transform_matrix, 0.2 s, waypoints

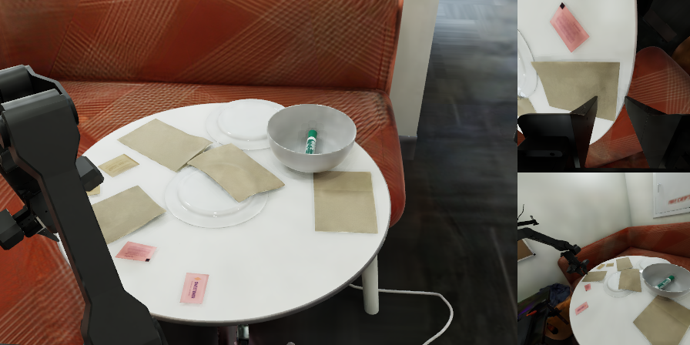R 373 208 25, 18 -23 -96, -63 72 -29, 40. Camera -437 -162 790, 79 5 -62, 6 -100 0
matrix: -0.758 -0.627 0.182 0.373 -0.653 0.723 -0.226 0.208 0.010 -0.290 -0.957 0.025; gripper: 0.040

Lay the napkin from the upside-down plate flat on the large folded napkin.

matrix: -0.758 -0.624 0.190 0.373 -0.652 0.723 -0.228 0.208 0.005 -0.297 -0.955 0.045
